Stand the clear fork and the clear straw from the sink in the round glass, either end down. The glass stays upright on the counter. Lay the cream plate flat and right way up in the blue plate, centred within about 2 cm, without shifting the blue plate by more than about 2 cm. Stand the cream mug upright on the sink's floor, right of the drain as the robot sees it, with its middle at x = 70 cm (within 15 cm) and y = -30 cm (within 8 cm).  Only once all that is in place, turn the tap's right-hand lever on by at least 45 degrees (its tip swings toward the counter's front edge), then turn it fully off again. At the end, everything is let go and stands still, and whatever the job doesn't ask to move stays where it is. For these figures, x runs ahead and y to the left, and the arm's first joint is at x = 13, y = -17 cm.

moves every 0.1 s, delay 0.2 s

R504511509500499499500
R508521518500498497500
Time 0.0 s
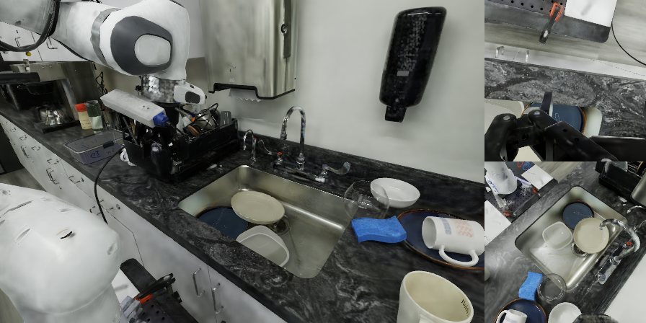C526 R446567381475597503417477551088e411483273

R516543536499495495500
R522562550499492492500
R527577562497490491500
R530586568496489491500
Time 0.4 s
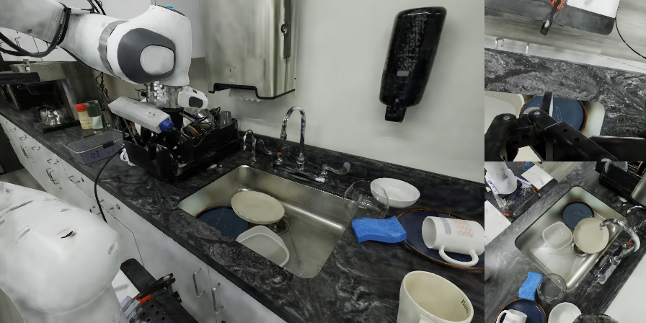C526 R449575388480598505415480549088e415480282

R532589572496489491500
R533587577496489491500
R533584577496489492500
R532582577497491492500
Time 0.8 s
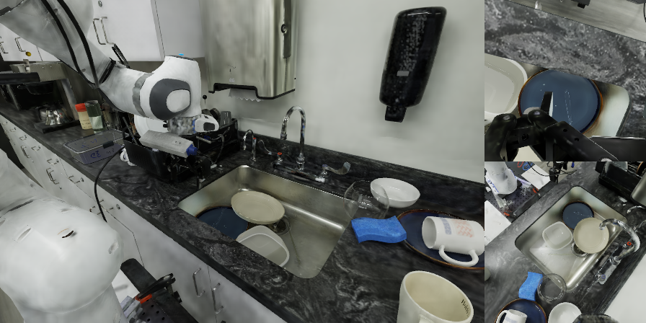C526 R457599406491600501409491541088e427474309

R528571568498493494500
R524560559499495495500
R517536541499498497500
R512515525
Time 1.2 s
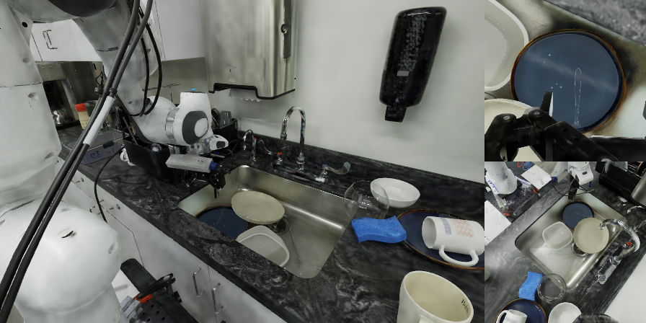C526 R464622424498600498405499531088e441479336

R508497511
R505486501501503499500
R504484496501503499500
R502485494501503499500
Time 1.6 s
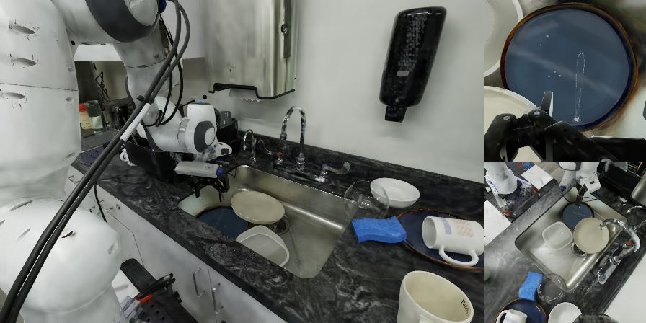C526 R466627429499600498405499530088e446483346

R501487493
R501490492
R500491492
R500492493
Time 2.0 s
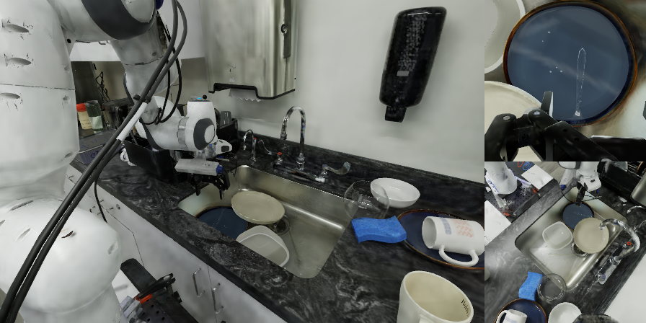C526 R466625429499600499405500530088e445482344

R501493493
R501493494
R500495495
R499497497
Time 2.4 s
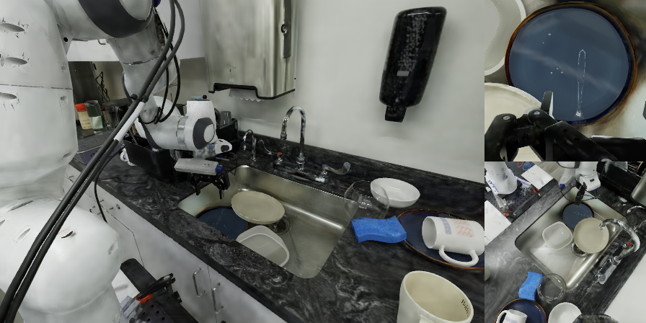C526 R467624428499600499405500532088e445482343

R499499499
hold
hold
R499501501
